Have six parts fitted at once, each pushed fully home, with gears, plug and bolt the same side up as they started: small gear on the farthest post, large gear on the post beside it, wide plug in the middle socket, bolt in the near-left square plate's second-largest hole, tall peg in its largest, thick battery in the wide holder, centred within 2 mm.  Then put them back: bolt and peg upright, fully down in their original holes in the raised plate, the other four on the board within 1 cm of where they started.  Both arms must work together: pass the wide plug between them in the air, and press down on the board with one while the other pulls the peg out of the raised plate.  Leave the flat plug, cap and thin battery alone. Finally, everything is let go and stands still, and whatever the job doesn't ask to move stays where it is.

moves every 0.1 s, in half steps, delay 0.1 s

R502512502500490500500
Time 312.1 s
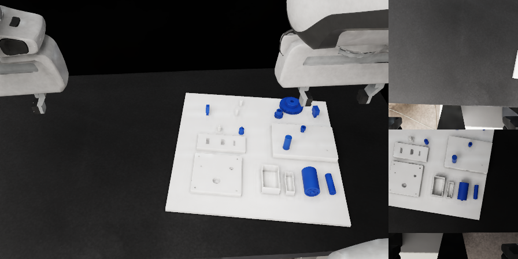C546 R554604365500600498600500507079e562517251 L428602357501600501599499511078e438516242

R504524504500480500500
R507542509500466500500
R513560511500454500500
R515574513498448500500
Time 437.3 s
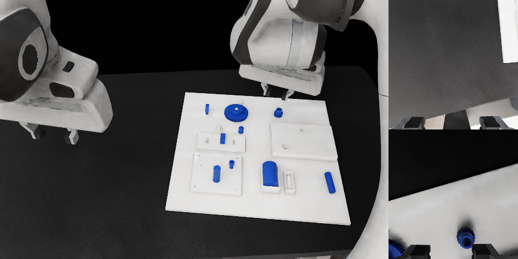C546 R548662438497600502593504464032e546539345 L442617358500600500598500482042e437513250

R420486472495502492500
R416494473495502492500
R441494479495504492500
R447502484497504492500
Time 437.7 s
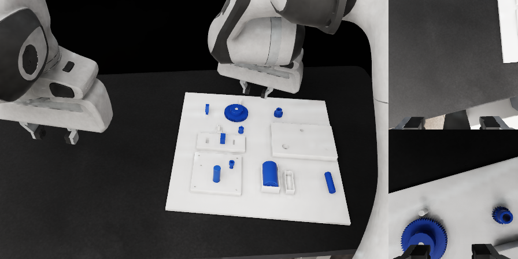C546 R534661436497600502594503465032e542538343 L442617358500600500598500482042e437513250

R451510490497504492500
R466510493497504492500
R476528498497504492500
R486542501497502492500
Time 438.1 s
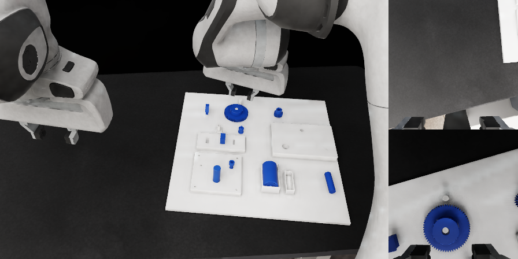C546 R528661435497600501593503464032e539539343 L442617358500600500598500482042e437513250

R496542504497502492500
R498544506499504492518
R499540508500504494518
R499532508500504494510
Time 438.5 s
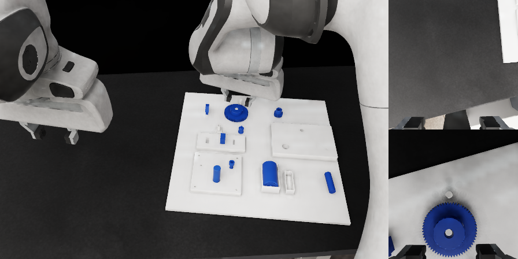C546 R527667435498600500594502465051e538541345 L442617358500600500598500482042e437513250

R500526506500504494500
R500524506500504496500
R500516506
R500516506
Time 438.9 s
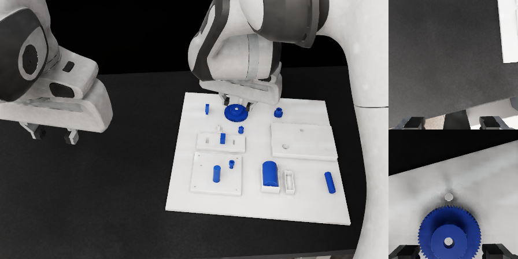C546 R527670435499600500594501465049e537544346 L442617358500600500598500482042e437513250

R500518506
R500520506
R500522506
R500518504
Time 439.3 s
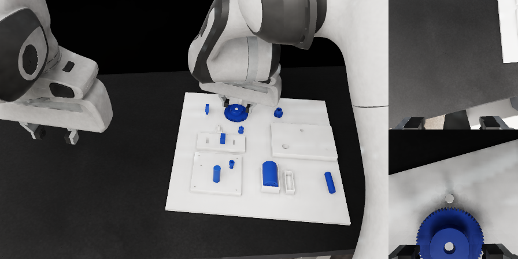C546 R527672435499600500594501465049e537545347 L442617358500600500598500482042e437513250

R500514504
R500510504
R500506504
R500504504
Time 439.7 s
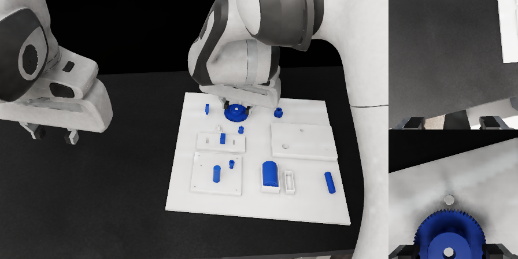C546 R527673436499600500594501465049e537546348 L442617358500600500598500482042e437513250

R500504502
R500504502
R500504502
hold
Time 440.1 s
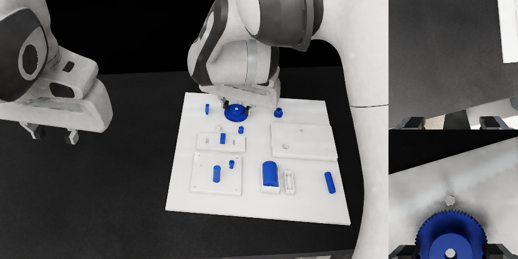C546 R527673436499600500593500463049e537546348 L442617358500600500598500482042e437513250

hold
hold
hold
hold
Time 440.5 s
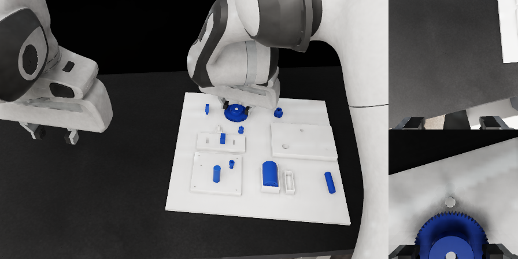C546 R527674436500600500593500463049e537546348 L442617358500600500598500482042e437513250

R500500498500500500460
R500500498500500500460
R500500498500500500467
R500500498500500500468
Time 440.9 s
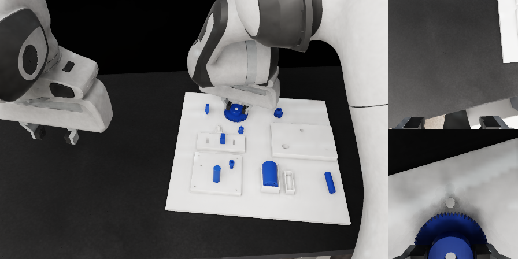C546 R527674436500600500593500463033e537546348 L442617358500600500598500482042e437513250

R500500498500500500468
R500500498500500500468
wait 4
R500482496
R501464492
R503438492
R505412492
R533412494
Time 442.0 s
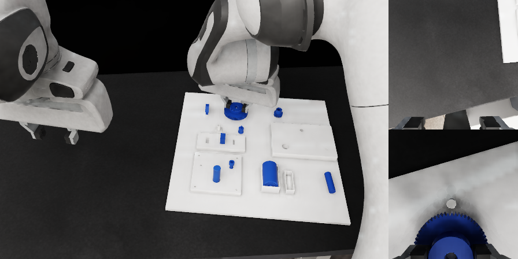C546 R527669437500600501593500463033e538544347 L442617358500600500598500482042e437513250

R560418499
R572436498
R589458495
R593476495496496500490
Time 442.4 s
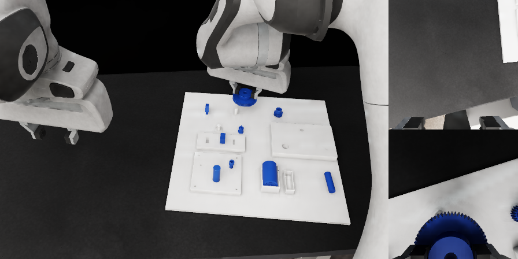C546 R537662440501600502592500461033e542540345 L442617358500600500598500482042e437513250

R596484497496494500490
R573486494496494500490
R573488496496494502490
R574488500496494502490
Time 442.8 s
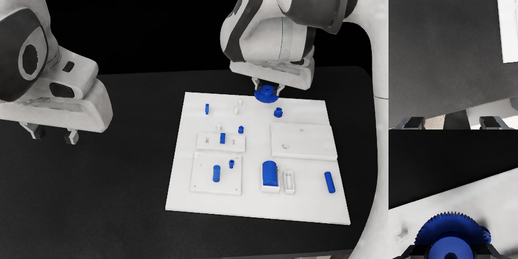C546 R550661441501600502592500461033e547540346 L442617358500600500598500482042e437513250

R582488504496494502490
R564488503496494502490
R558498506496494502490
R551510510496494502490
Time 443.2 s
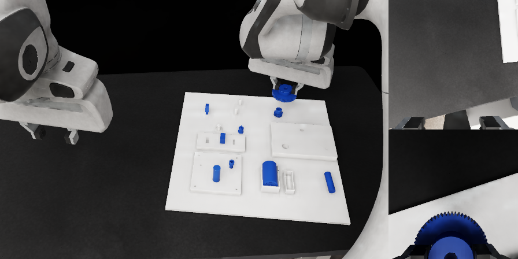C546 R560661441501600502592500461033e551540347 L442617358500600500598500482042e437513250

R533528511496492502490
R519544512496494502490
R505540510498494502490
R497534512498494502490
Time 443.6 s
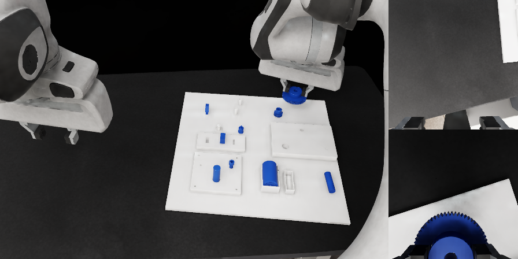C546 R565665442502600500592498461033e552542349 L442617358500600500598500482042e437513250

R495526514500494504490
R495520514500494504490
R497518514502496504490
R499518512502496504490
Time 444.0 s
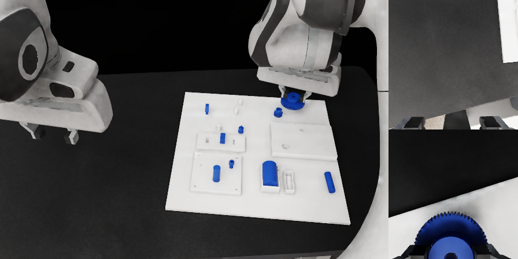C546 R564670442502600500592498462033e552545351 L442617358500600500598500482042e437513250

R499518512502496504490
R499518510500496504490
R497518512500496504490
R497516512502496504490
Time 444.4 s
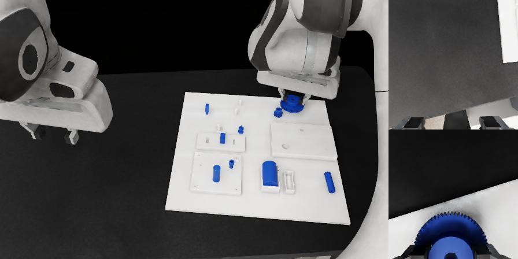C546 R564672442502600499592497462033e552547352 L442617358500600500598500482042e437513250

R497514512502496506490
R497512510502496506490
R497512508502496506490
R497508510502496504490
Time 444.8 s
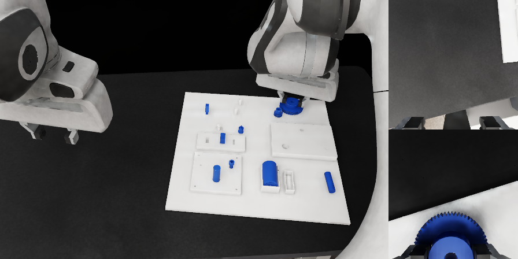C546 R564674443502600500592498462033e552548353 L442617358500600500598500482042e437513250

R497508508500496504490
R497508508
R497508508
R497508508
R497508508
R498508506
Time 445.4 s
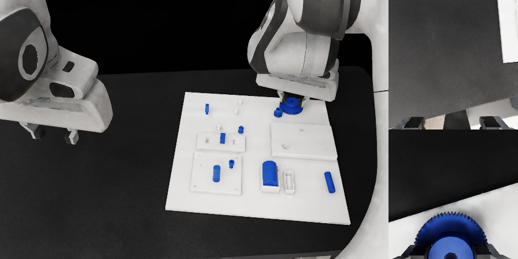C546 R564674443502600500593499463033e552548353 L442617358500600500598500482042e437513250

R500506504
R500506502
R500506500
R500506500
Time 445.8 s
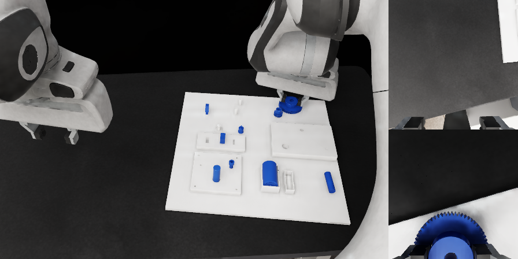C546 R564674444501600500593500463033e552549353 L442617358500600500598500482042e437513250

R500506498
R500500498
R500494498
R500494498500500500515
R500494498500500500515
R500494498500500500514
R500494498
R500492500
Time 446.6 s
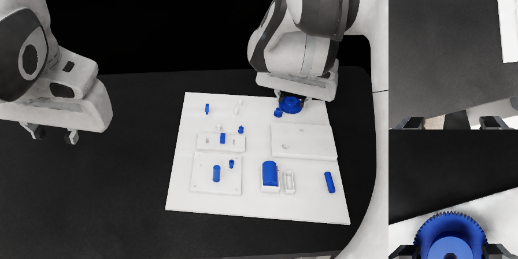C546 R564674443501600500593499463047e552549353 L442617358500600500598500482042e437513250

R500490500
R500490500
R500492498
R500494496
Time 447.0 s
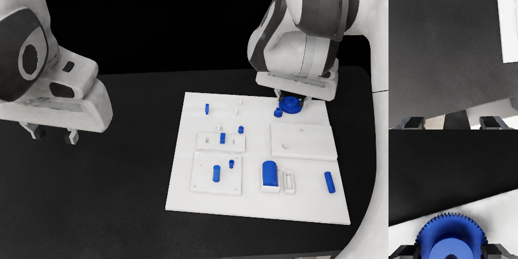C546 R564674444500600500593500463046e552549353 L442617358500600500598500482042e437513251

R498478496 L523512516494498500500
R498460496 L544522529488498501500
R498446494 L565534545482498503500
R498436494 L582544554478498502500
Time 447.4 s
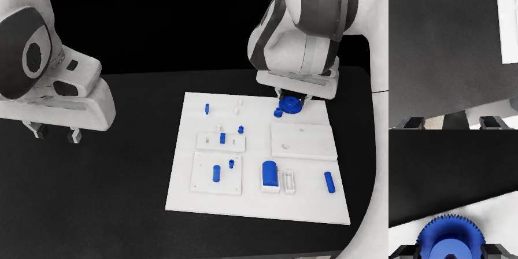C546 R564671445501600501593500464046e552548352 L445618359499600498599500483042e437512256

R499432490 L588552561476498502500
R499450486 L566544549480498500500
R504450480498496500500 L564542549480498500500
R510450475498492500500 L564540549480498500500
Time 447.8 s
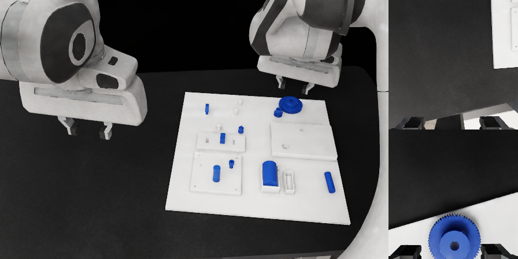C546 R564663446500600501593501464046e552544350 L456624366498599488599500484042e439510272

R516442473498488500500 L574538554478498500500
R514452473498490500500 L561530543484498501500
R524456470500482500500 L565532545484498503500
R533464466502476498500 L565536547482498503500
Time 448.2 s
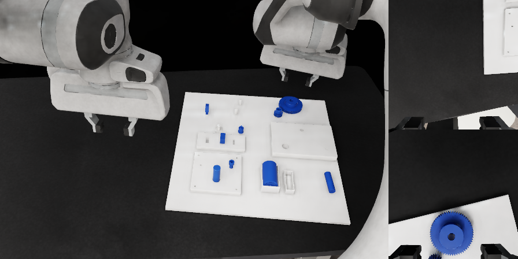C546 R566656445499600502596502471046e554540347 L465629373498598479599499485042e440512289

R543468461502470498500 L572538552480500504500
R535474467502478498500 L559530545484500503500
R535478467504476498500 L563534547484500503500
R533480468504472498500 L564536549482498503500
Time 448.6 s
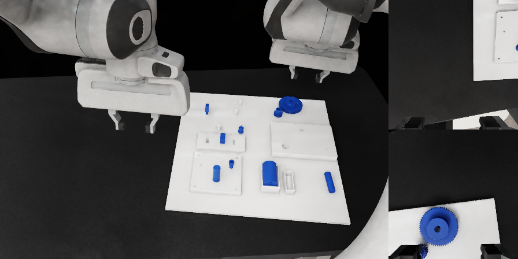C546 R571653443498600503598502483046e556537344 L474633379497595470599498486042e442516302

R535482467506468498500 L572538554480498502500
R528486470504474498500 L559530545486500503500
R530484470504474498500 L564534549486500503500
R530482470504472498500 L568536549484500503500
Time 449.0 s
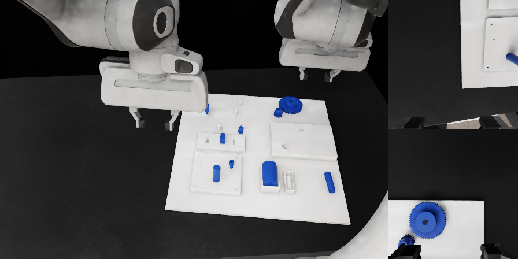C546 R576652441497600504600503494046e559535343 L481637384497593463599498487042e444521313

R535482469506468500500 L576536554480500504500
R526484472504474498500 L561528545486500503500
R528482470504474498500 L564532549484500503487
R530482470506472498500 L568534551484498503487
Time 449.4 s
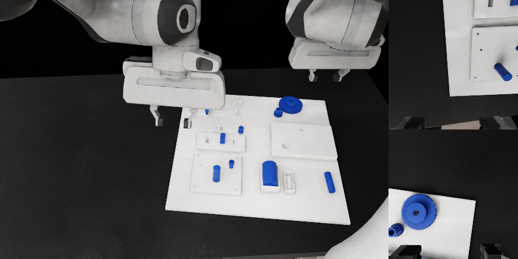C546 R581651439495600505600504508046e562533341 L490642390495589456599499487032e448529324

R533480468506468498500 L576536556482498503500
R526484472506476498500 L562528549486500501506
R528482470504474498500 L566534551486500501500
R528482470506472500500 L568536553484500503500
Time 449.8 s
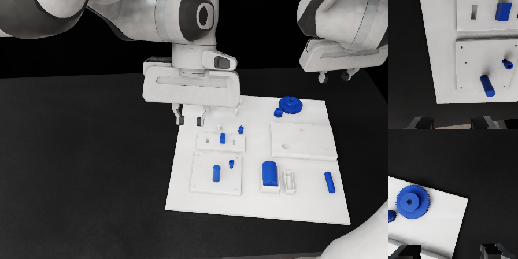C546 R585649437494600507598504521046e565532339 L498647396495585448599499488028e452539333

R533482468506468500500 L576536558482498503500
R524484472504476500500 L562528549488498501500
R533482468506470500500 L558542551490500501500
R539478465508462501500 L554550548490500501500
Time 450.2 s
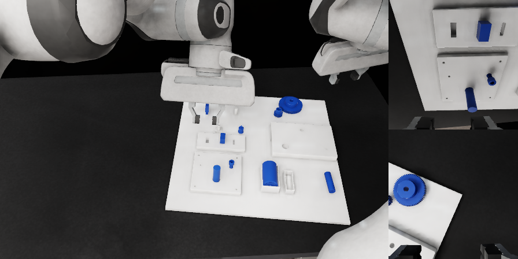C546 R591648435492599508593504536046e569530337 L507652401494581442599499489028e457552341

R547476462508454501500 L546556548494500500500
R555472458508452503500 L542564547
R556472456508450503500 L529548536
R554472456508450505500 L520526526
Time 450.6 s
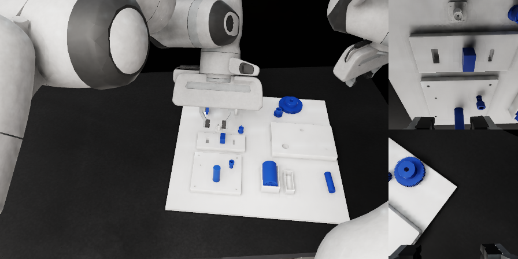C546 R600645431490599509581503558046e573529334 L512661406494579439599499489028e460563346

R550472456508450505500 L513504517
R545472457508452505500 L509490515
R529478464506466504500 L507484511
R523480468504470502500 L507486509
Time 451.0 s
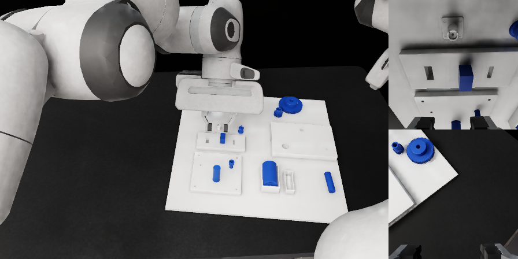C546 R609643427486599510565501576046e578528331 L512662407495579439599498490028e461568347

R516482471504472502500 L508492505
R514484473504474502500 L504496502
R514484475502478502500
R510486479502484502500
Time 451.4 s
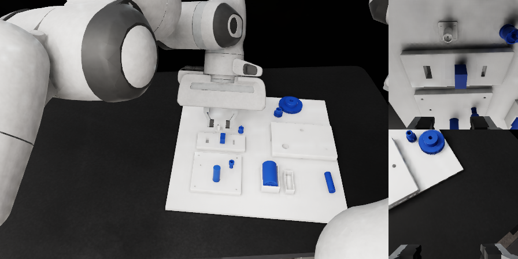C546 R613641425484598510554500584046e580527329 L513661408494580440599499489028e462568347

R508486481502486502500
R505486482502488502500
R507486483502486502500
R509484483502486504500
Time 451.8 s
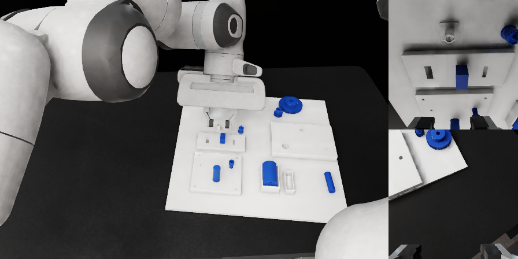C546 R615641424484598510548499588046e581527329 L513661408494580440599499489028e462568347

R509484483502488504500
R505486486502492502500
R501488490
R496490494
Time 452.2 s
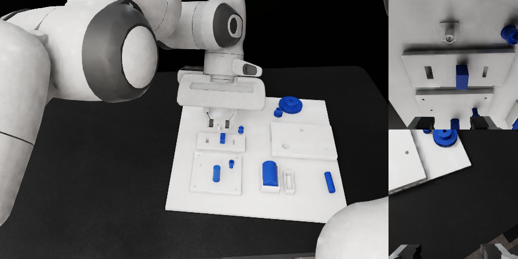C546 R617640422483598509543499590046e581526328 L513661408494580440599499489028e462568347

R494490494
R494490494
R497490492
R499494490
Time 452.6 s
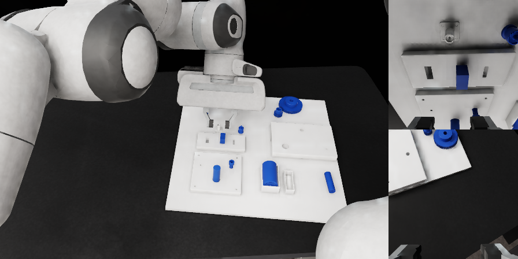C546 R616639423482598510543499590046e582526327 L513661408494580440599499489028e462568347

R501496490
R499500492
R498502494
R498504496
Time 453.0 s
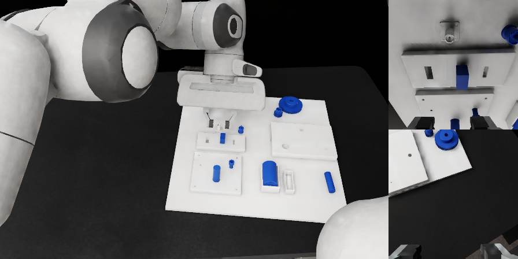C546 R616639422481598510543499590046e582525326 L513661408494580440599499489028e462568347

hold
hold
hold
hold
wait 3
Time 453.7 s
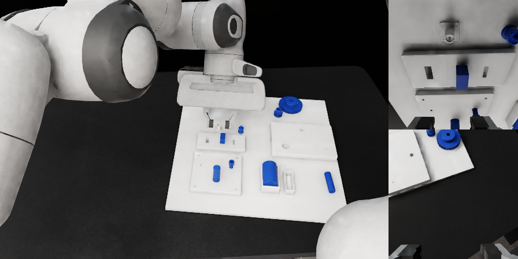C546 R616639421481598509543499590046e582525326 L513661408494580440599499489028e462568347

hold
L508516503498500500500
L513530507
L515530507
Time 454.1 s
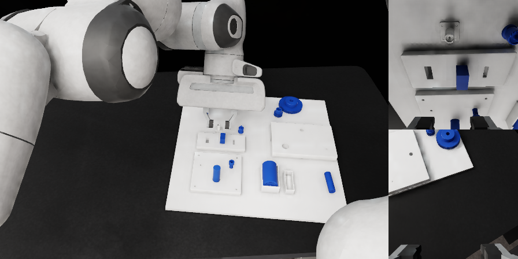C546 R616639421482598510543499590046e582525326 L513662408494579439599499489028e462569347

L515530509
L513526511
L513522511
L513518511
